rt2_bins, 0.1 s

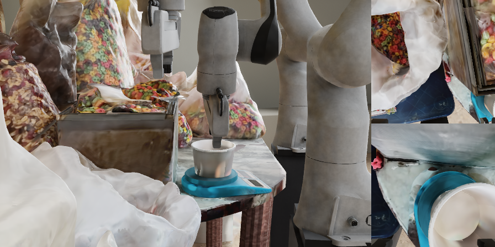R 239 157 147, 3 -14 -99, 16 -98 14, 66. L 332 310 312, -2 -1 -100, -1 -100 1, 78. Camera 184 1150 386, 12 -97 -21, -99 -12 0

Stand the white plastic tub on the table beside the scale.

0 128 128 125 128 128 128 40 128 128 128 128 128 128 0
